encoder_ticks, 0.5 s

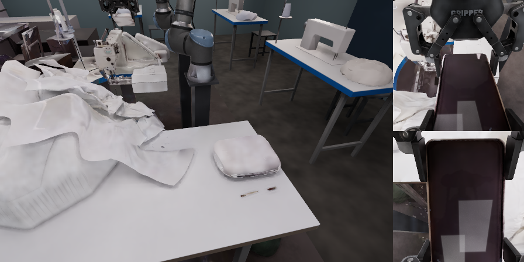R joints -26 -97 -99 -52 100 -24, 353 218 414, 0 42 -91, 100 -1 0, 81. L joints -47 -73 -108 -116 64 140, 354 289 448, 0 -60 -80, -100 2 -2, 81. Camera 251 1348 616, -17 -77 -62, -98 21 0
1752,941,925,1462,3191,1774,81,1513,1216,820,729,2772,3645,81

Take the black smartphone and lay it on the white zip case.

1752,941,925,1462,3191,1774,88,1514,1217,819,730,2772,3645,41
